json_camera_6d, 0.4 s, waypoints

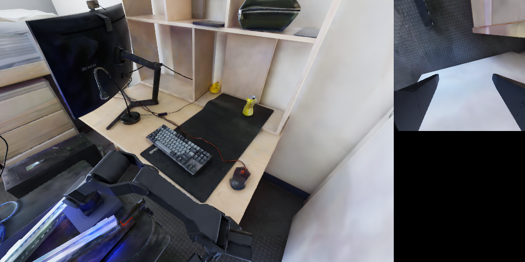R 69 402 530, 19 74 65, 74 -54 41, 84. Camera 618, 0 -76 -65
{"arm": {"position": [0.069, 0.402, 0.530], "rotation": [-0.651, -0.403, 0.644, 0.736, -0.542, 0.405], "gripper": 0.084}}

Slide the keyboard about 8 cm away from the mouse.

{"arm": {"position": [0.103, 0.269, 0.541], "rotation": [-0.649, -0.390, 0.654, 0.733, -0.552, 0.398], "gripper": 0.085}}
